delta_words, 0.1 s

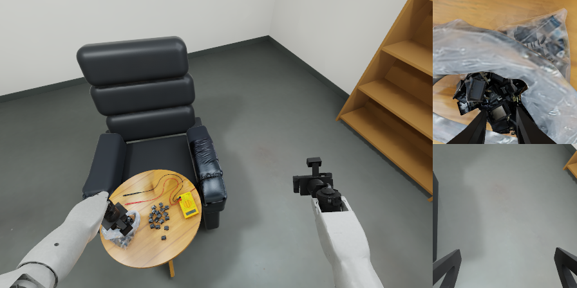R 359 737 429, 11 62 78, 99 -17 0, 89. L -430 965 326, 0 100 -1, -62 -1 -79, 28. Base. Camera 1022, 0 78 63, 100 0 0

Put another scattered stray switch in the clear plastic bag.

L right 3 up 3 tipaway 0 close 1 B500500500
